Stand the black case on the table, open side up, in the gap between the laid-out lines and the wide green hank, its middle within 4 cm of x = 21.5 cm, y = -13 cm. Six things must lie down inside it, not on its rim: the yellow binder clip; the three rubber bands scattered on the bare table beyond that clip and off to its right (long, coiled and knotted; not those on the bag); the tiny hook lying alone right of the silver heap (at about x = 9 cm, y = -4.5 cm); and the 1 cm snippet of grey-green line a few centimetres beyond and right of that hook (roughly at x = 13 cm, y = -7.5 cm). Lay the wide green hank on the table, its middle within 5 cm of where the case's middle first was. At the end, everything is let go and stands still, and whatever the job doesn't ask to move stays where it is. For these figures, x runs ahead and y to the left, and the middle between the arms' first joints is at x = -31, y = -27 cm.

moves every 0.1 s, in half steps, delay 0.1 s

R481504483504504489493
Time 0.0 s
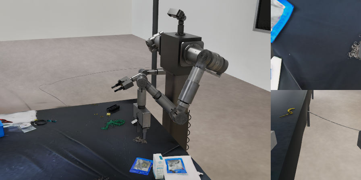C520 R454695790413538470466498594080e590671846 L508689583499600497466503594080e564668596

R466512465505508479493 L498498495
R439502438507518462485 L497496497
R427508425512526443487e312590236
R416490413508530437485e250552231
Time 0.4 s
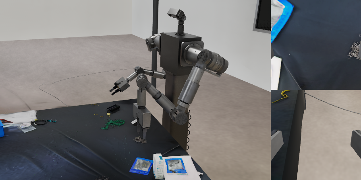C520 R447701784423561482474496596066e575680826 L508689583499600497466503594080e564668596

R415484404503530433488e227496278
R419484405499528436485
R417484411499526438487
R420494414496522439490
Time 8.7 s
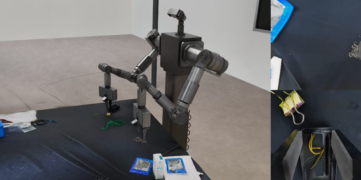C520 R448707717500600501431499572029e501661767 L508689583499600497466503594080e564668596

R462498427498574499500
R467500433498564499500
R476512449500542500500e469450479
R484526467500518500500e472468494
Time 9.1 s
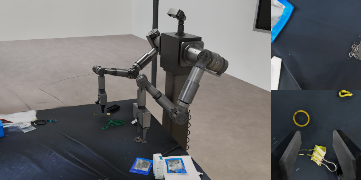C520 R441708703500600500478500597032e497649757 L508689583499600497466503594080e564668596

R484530490502508501500
R496530499
R500516500
hold
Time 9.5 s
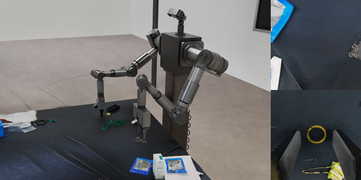C520 R439714699499600501483499599032e494645756 L508689583499600497466503594080e564668596

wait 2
R501502498
R503504499
R502506501
R502504501
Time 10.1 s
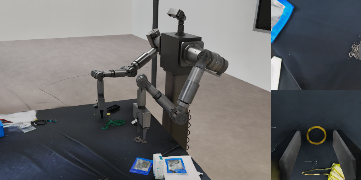C520 R439714699499600501483499599032e494646756 L508689583499600497466503594080e564668596

R502504501
R500504500
R500504500
R500506500e492504510
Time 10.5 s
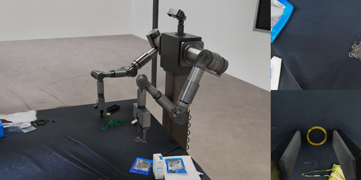C520 R439715699499600500483500599032e494646756 L508689583499600497466503594080e564668596

R500506500e492504510
R496506505
R497504501
R500500500
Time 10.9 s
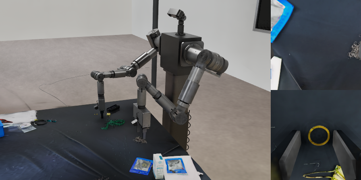C520 R439716699500600500484500599032e493646757 L508689583499600497466503594080e564668596

R500500500
hold
hold
R500502500500500500482
R500502500500500500482
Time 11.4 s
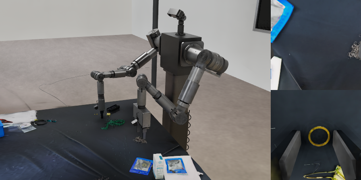C520 R439716699500600500484500599026e493646757 L508689583499600497466503594080e564668596

R500502500500500500493
R500500500500500500495
R500500500500500500495
R500502500500500500495
R500478500500500500505
R500452500
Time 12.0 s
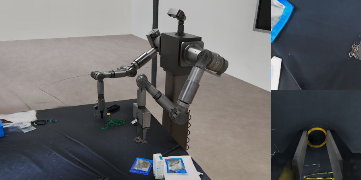C520 R439716699500600500484500599019e493646757 L508689583499600497466503594080e564668596

R504446508500510500500
R509448516499520502500
R530472547499536502500
R549494572498550499500
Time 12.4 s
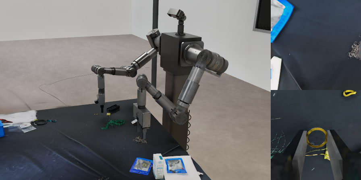C520 R441705702499600501495499600019e495649758 L508689583499600497466503594080e564668596

R563508592498566499500e551590560
R568510603500576500500e556586564
R562510605500564500500
R566508600498554499500
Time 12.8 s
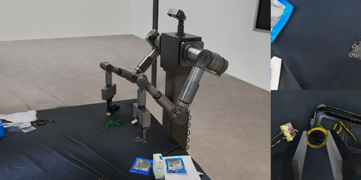C520 R455704724499600500548501588019e506666769 L508689583499600497466503594080e564668596

R545514569500530500500
R528522542501508498500
R514516520e503516527
R504506506e497506516
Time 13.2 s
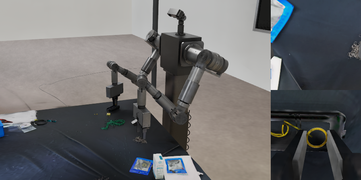C520 R462707734500600500560500580019e514673775 L508689583499600497466503594080e564668596

R499502504
hold
hold
R501512498
R501524498499502502500
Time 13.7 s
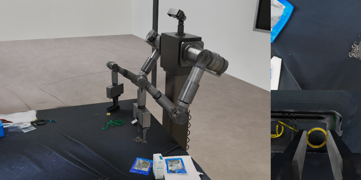C520 R462708735500600499560500580019e514674777 L508689583499600497466503594080e564668596

R503524499
R503520499
R502510501501502498514e494502511
R502504501501502498507e492502510
